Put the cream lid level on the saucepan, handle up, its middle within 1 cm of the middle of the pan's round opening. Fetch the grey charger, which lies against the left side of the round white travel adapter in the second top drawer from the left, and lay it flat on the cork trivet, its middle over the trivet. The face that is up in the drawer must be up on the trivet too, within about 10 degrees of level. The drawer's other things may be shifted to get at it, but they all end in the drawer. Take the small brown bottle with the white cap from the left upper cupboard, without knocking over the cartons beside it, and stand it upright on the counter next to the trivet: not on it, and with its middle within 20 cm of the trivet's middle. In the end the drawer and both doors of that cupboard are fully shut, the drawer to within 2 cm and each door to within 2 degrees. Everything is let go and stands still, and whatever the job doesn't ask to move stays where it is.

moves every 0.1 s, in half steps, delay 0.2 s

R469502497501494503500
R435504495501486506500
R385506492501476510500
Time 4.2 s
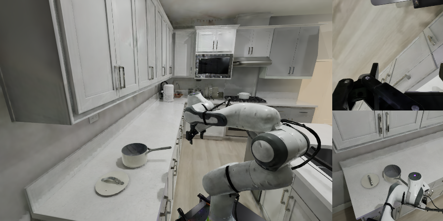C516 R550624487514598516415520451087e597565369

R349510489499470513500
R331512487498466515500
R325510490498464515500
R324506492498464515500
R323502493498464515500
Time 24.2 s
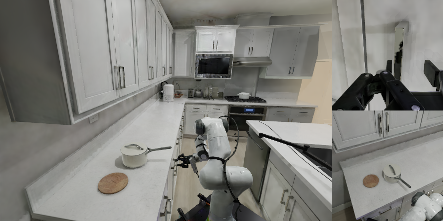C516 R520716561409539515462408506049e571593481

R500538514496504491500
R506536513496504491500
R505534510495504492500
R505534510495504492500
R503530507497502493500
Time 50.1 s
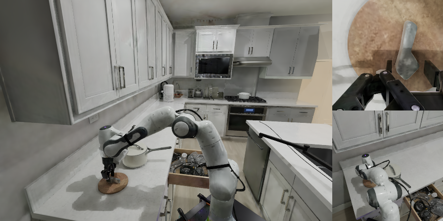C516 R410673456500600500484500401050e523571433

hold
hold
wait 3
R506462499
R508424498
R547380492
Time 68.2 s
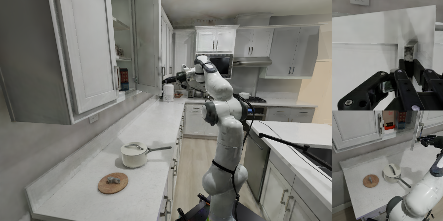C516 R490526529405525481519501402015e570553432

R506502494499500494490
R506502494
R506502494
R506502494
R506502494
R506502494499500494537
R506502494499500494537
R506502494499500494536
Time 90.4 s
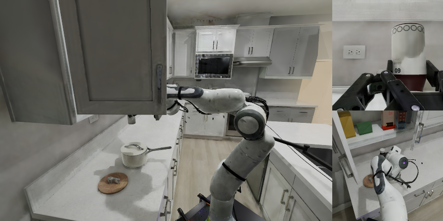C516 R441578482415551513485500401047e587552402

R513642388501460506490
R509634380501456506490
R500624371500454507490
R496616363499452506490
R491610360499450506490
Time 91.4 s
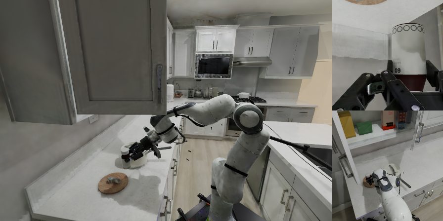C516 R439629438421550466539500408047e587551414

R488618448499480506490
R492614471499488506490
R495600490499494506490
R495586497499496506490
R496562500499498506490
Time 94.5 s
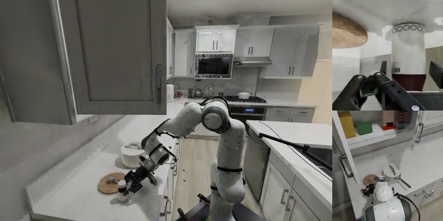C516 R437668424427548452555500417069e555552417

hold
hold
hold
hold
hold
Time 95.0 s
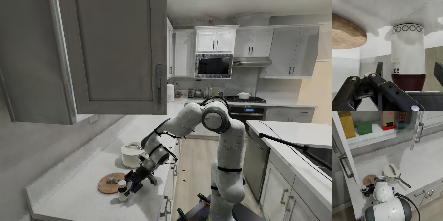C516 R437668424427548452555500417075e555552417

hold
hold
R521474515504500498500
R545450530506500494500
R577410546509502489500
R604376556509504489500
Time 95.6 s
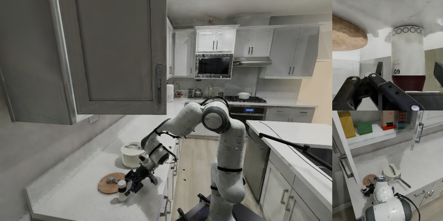C516 R438668426429551452556500417075e558552417

R597356499506512490500
R582352436504520493500
R557368371504524493500
R540388337504526493500
R531400333506528494500
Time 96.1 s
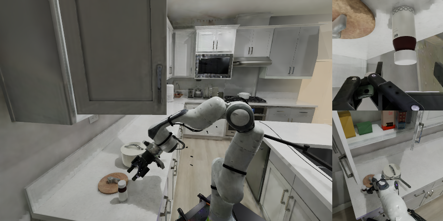C516 R447647430432561460550499414075e583551414

R526408342505530496500
R521404357503534499500
R518400370502536501500
R513394388500540507500
R507386401501544510500
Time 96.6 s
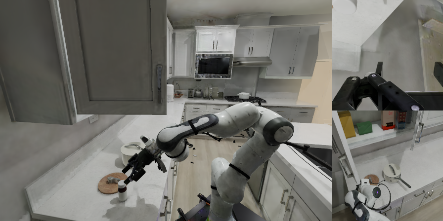C516 R449624397427563474533500406075e605558402

R502376414499548516500
R499370422500550519500
R501362437499556516500
R502358452499560513500
R506350487500568507500
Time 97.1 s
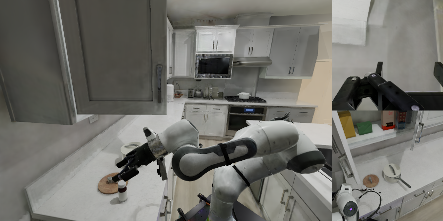C516 R449597374415553494507500400075e616571379

R507346516502576501500
R509348553501582494500
R509350576500584488500
R510356593497580486500
R509360600493576484500
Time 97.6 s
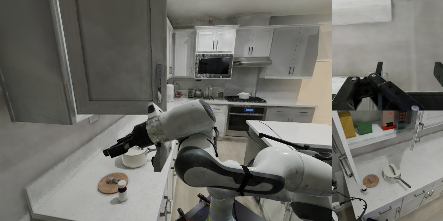C516 R451565370416547529467498406075e611590351

R504404604492554486500
R497446604492534486500
R494486593491514488500
R500508580493502489500
R504516566495496490500
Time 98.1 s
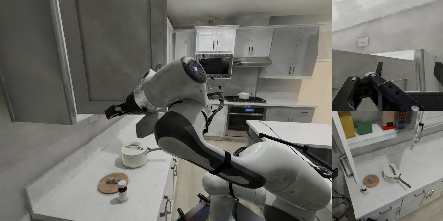C516 R454542386434548557434499425075e591589342

R506520563497492489500
R506526570501488491500
R505528579501484491500
R505530602503480492500
R503532627503476495500
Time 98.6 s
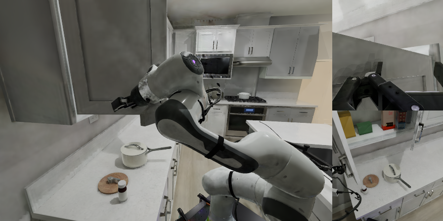C516 R456540397433548557434498425075e591586345

R494534649503472495500
R485536660502468497500
R468538661502466497500
R453538655501466498500
R435538646501466498500
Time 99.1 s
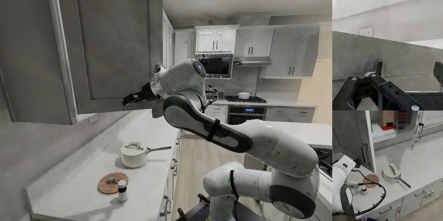C516 R458538419425543551444499417075e597580352

R422538637501466498500
R405536627501466498500
R393532622501466498500
R380528609500466500500
R371522601502466501500
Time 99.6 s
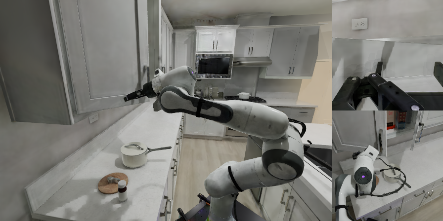C516 R449540446416539539458500409075e596565370

R377518581502470501500
R386516566502474501500
R400512546502478501500
R412510535502480501500
R429508524502482501500
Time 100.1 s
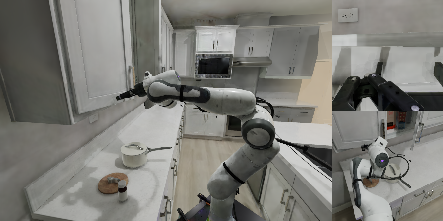C516 R432542463411536527471500404075e586553392

R439510519500484500500
R447510517500486500500
R451512514501488498500
R455514512501488498500
R456516510501488498500
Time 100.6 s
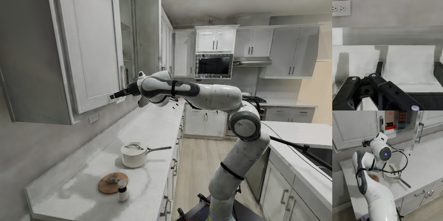C516 R422541467408534521477499403075e579551401

R462516507501490498500
R465516507501490498500
R469516504501490498500
R471516505501490498500
R475518503501492498500
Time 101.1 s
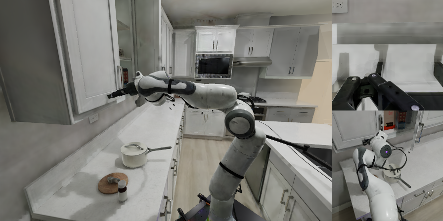C516 R418541469408534519480499402075e575550404

R477518502501492498500
R481518500501494498500
R483518501501494498500
R483518501501494498500
R483518501499494497500
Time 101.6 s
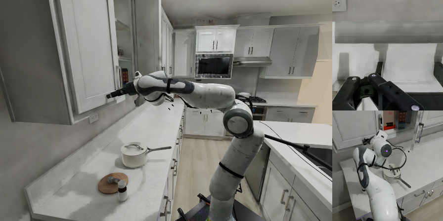C516 R417541469407533518481500402075e574550405

R485516502499494497500
R488512500
R494508499
R499502497
hold
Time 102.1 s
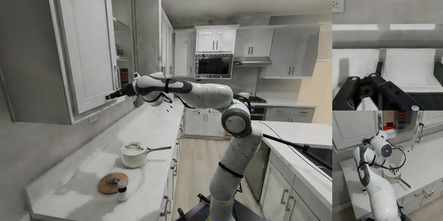C516 R415543470407533516482500402075e573550406

hold
hold
hold
hold
hold
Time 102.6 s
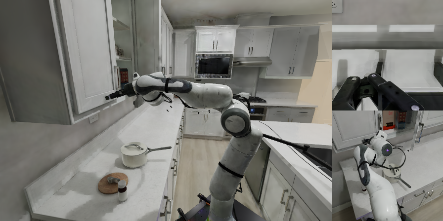C516 R414543469407534515484500401075e572550406

R536500494500500500460
R570500490500500500460
R620500500502500501460
R663506507501500498460
R687510529501500498465
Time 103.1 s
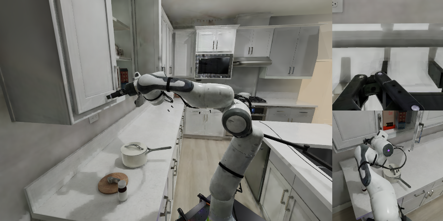C516 R418542470407534515484499401056e575550405

R696514544501500498475
R693518557500498500485
R684522560500498500495
R674522561
R668520560
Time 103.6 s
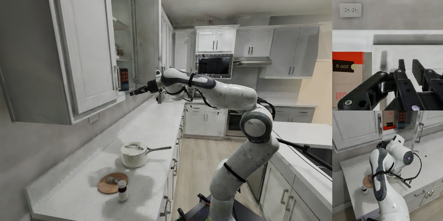C516 R448539481407533515484500401016e593553399

R665518560500498500500
R666518563
R666518570502498497500
R662518577
R632514601502498497500
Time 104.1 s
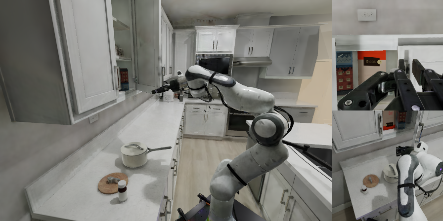C516 R479539496406531513486499401016e606558397

R600512626502498497500
R541514650502496497500
R489514670503494495500
R442514673503494495500
R416510672501494494500
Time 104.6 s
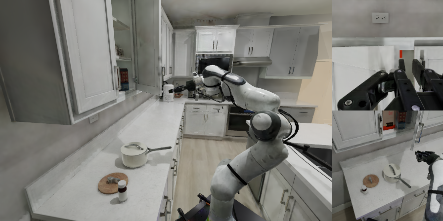C516 R504541516405529510489499401016e608559404

R400506631503498492500
R392500590505502489500
R401496545505504489500
R418496517503504492500
R445500501500504496500
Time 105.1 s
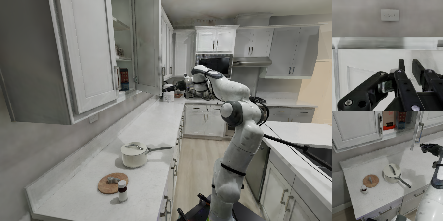C516 R489543539404528506493499400016e588553423

R464500494498506499500
R467500484497508501500
R463502477496508500500
R446506462493508500500
R435510450493510500500
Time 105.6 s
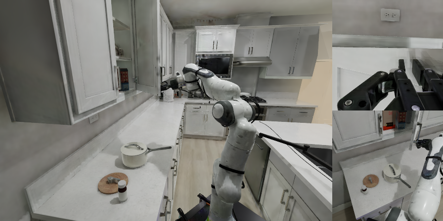C516 R476542538405531507494503400016e579552425

R419512445493510500500
R409512441493510500500
R403514444494510499500
R400514449494510499500
R403514463494510499500
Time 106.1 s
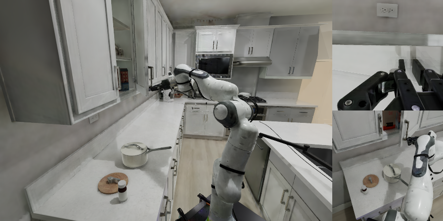C516 R460541530405530509491503400016e578551423

R405516474492510497500
R414514487492510497500
R422510496494512499500
R432504507496512500500
R442502511496512500500
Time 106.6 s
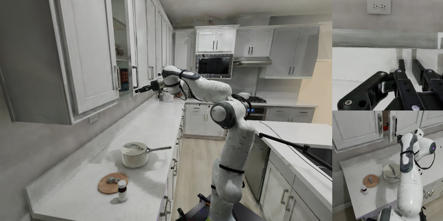C516 R444542522405530510490502401016e573551423

R453500515496512500500
R462498519494512501500
R469498519494512501500
R471498520494510501500
R475498517494510501500
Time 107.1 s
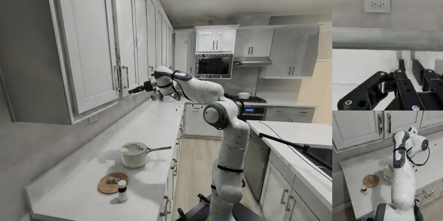C516 R432543521406531512488502401016e565551423

R475498517494510501500
R481500516494510501500
R485500517494510501500
R487500518494510501500
R489500517494510501500
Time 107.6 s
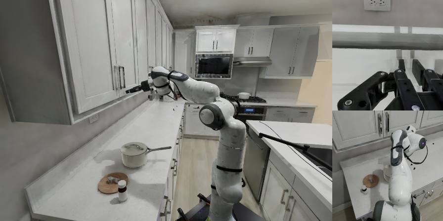C516 R428543521406531512488502401016e561552424

R492500516494510501500
R495500516494510501500
R497500517494510501500
R499500516494510501500
R499502516494510501500
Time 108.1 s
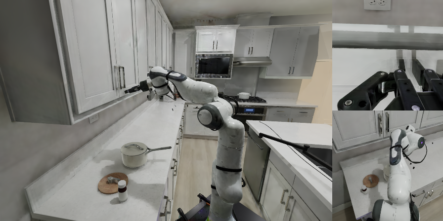C516 R426543521406531513487502401016e559552424

R502502515494510501500
R502504513496506500500
R502504508
R503504507
R504502505
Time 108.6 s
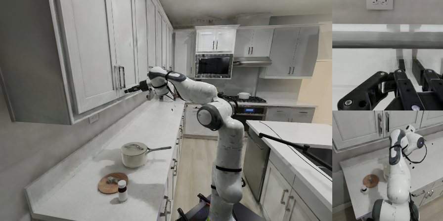C516 R425543523406531515484500401016e558552424

R502500504
hold
hold
hold
hold
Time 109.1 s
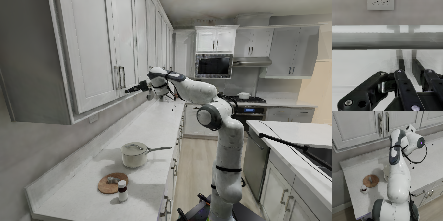C516 R426543524406531516483500401016e558552424

hold
hold
hold
R536500492500500500540
R570500487500500500540
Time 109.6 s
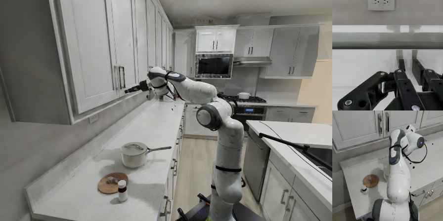C516 R426543524406531516483500401016e559552424

R605500478499500502540
R631500464498498503540
R622504456497496505540
R603508451497494505540
R565514456497494505530
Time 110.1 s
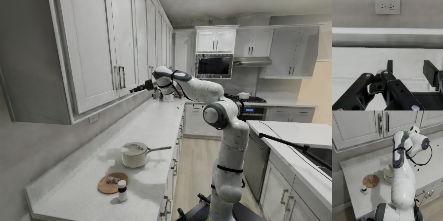C516 R438542525407533519481502402052e566551423

R535518463498494503521
R514520471499496502511
R504520479
R503518483
R507514485
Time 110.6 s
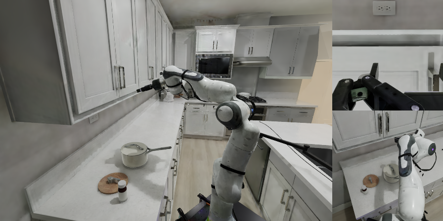C516 R448541522406531516483500402087e578551420

R507510488
R509504489
R505500492
R501498494
R498498496
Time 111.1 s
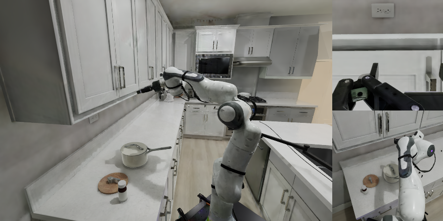C516 R448543520406531516483499402087e580551420

R496500500
R496500502
R497500505
R499500506
R499500506
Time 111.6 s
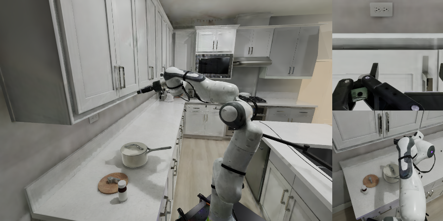C516 R448543519406531516484500401087e581551420

R499500506
R499500506
R498500503
R498500503
R496500502
R496500502
R498498503
R498498503
R498498503
R499496502
R499496502
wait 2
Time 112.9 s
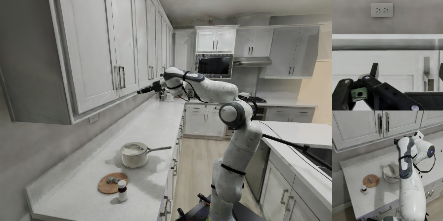C516 R448543520406531516483500401087e581551420

hold
hold
hold
hold
hold
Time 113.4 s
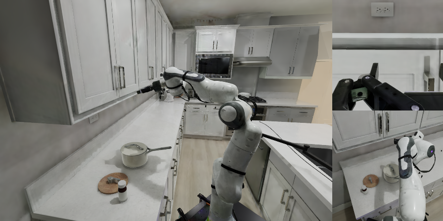C516 R448543520406531516483500401087e580551420

done
